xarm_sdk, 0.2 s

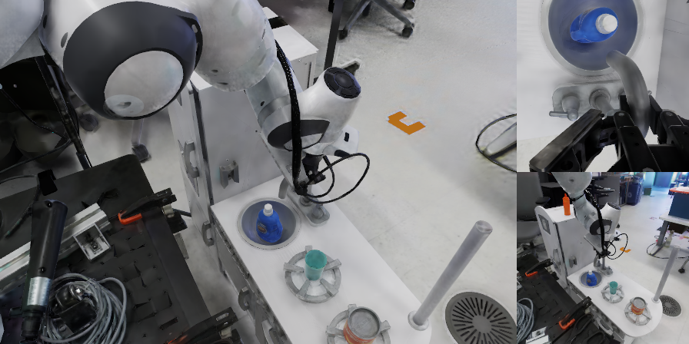R 661 195 147, -3 29 -96, -9 95 29, 21. Camera 300 -343 868, 29 60 -74, 90 -43 0
arm.set_servo_cartesian([660.8, 194.9, 146.9, 162.9, 0.0, -174.6])
arm.set_gripper_position(201)

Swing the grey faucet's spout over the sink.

arm.set_servo_cartesian([657.0, 191.5, 152.0, 163.0, -0.1, -175.8])
arm.set_gripper_position(0)
